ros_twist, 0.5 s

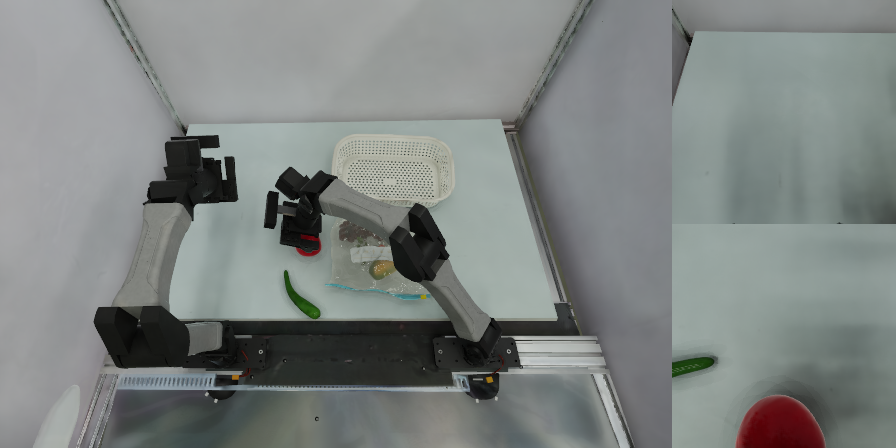R 294 104 62, -1 38 -93, 100 1 -1, 73. L 336 311 222, 72 1 -69, 2 -100 0, 73. Camera -177 1 955, 50 3 -87, 0 -100 -3

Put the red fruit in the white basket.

right_twist: {linear: {x: 0.001, y: 0.000, z: -0.029}, angular: {x: 0.00, y: 0.00, z: 0.00}}
right_gripper: {position: 0.073}
left_twist: {linear: {x: 0.000, y: 0.000, z: 0.000}, angular: {x: 0.00, y: 0.00, z: 0.00}}
left_gripper: {position: 0.073}
